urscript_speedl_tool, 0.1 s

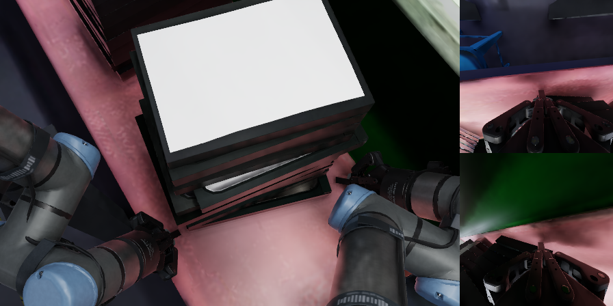R 221 808 219, -53 77 36, 4 44 -90, 0. L -111 806 109, 33 87 35, -52 -14 84, 0. Camera 831, 0 95 32, 100 0 0

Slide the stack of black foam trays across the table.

speedl(in_tool([-0.002, -0.003, 0.003, 0.02, 0.01, 0.06]), a=5) # right
rq_move(255) # right
speedl(in_tool([0.008, 0.026, 0.005, 0.02, 0.00, 0.05]), a=5) # left
rq_move(255) # left
